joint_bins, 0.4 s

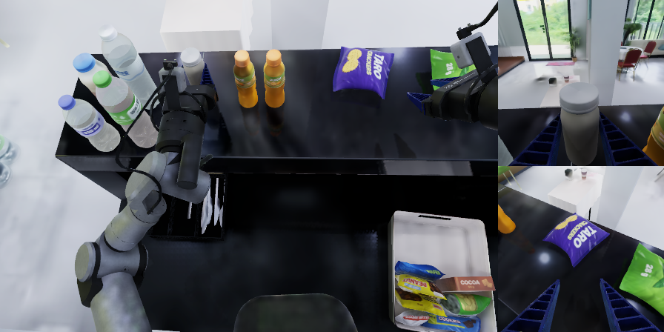R joints 12 -134 -31 -77 32 -54 66, 525 -325 526, 71 34 -62, 43 -90 0, 56. L joints -67 45 -23 -105 13 68 43, 639 144 517, 99 -10 -6, -10 -100 0, 47. Camera 141 -10 1099, 39 7 -92, -4 -100 -9

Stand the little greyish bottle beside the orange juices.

128 128 128 128 128 128 128 139 110 126 131 103 145 168 130 76
